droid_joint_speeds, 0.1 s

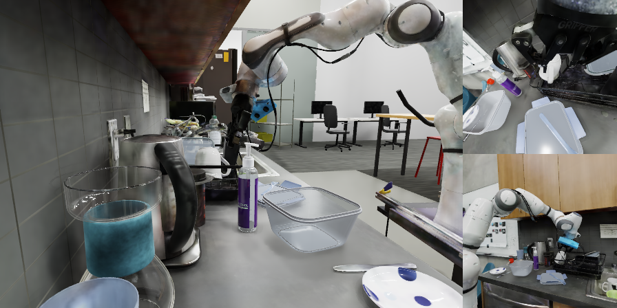R joints -10 22 -15 -95 41 112 -60, 658 -156 176, 24 47 -85, 35 -86 -38, 42. Camera 701 722 304, -4 -98 -19, -100 4 0

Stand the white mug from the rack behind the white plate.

[0.01, 0.00, -0.01, 0.00, 0.00, 0.00, 0.00, 0.53]
